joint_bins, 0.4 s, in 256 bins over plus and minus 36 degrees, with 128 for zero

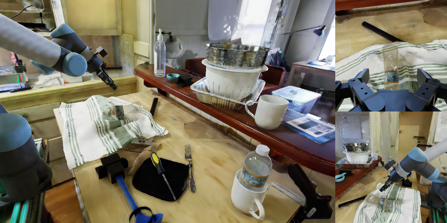R joints -161 -104 138 -157 -107 24, 392 202 187, 59 -11 -80, -17 -98 0, 85. Camera 117 -603 472, 53 71 -45, 81 -58 4

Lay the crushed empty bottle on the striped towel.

done
